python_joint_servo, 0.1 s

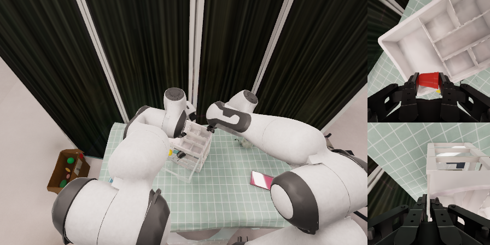R joints 8 2 4 -130 34 145 60, 561 -82 248, 22 37 -90, -88 48 -1, 5. L joints 38 -7 -56 -131 -4 137 -2, 523 88 271, 19 0 -98, -83 -53 -16, 32. Camera -45 71 1073, 62 -2 -79, -3 -100 0
right.servo_j([0.147, 0.032, 0.077, -2.276, 0.591, 2.538, 1.054])
right.gripper.move(0.005)
left.servo_j([0.672, -0.123, -0.976, -2.291, -0.067, 2.398, -0.043])
left.gripper.move(0.032)

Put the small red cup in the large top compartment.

right.servo_j([0.147, 0.035, 0.076, -2.281, 0.585, 2.541, 1.078])
right.gripper.move(0.000)
left.servo_j([0.676, 0.035, -0.993, -2.183, 0.098, 2.390, 0.096])
left.gripper.move(0.000)
